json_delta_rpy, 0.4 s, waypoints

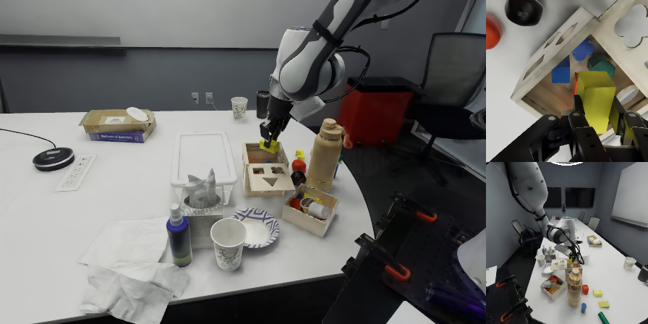R 596 -77 187, 15 1 -99, -4 100 1, 30. Camera 160 535 605, 56 -62 -56, -72 -69 4

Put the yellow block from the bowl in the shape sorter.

{"arm": {"position": {"x": 11.4, "y": 1.7, "z": -62.9}, "rotation": {"roll": -0.1, "pitch": -0.5, "yaw": -0.3}, "grip": 0.00}}
